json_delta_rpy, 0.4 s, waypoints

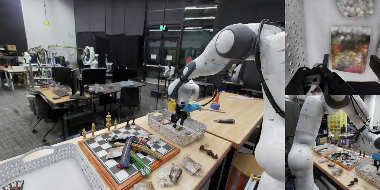R 511 -292 20, 0 0 -100, 10 99 0, 68. Camera 58 498 443, 70 -67 -24, -68 -73 6

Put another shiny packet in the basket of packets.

{"arm": {"position": {"x": -1.1, "y": 3.6, "z": 32.9}, "rotation": {"roll": 0.0, "pitch": 0.2, "yaw": 0.2}}}
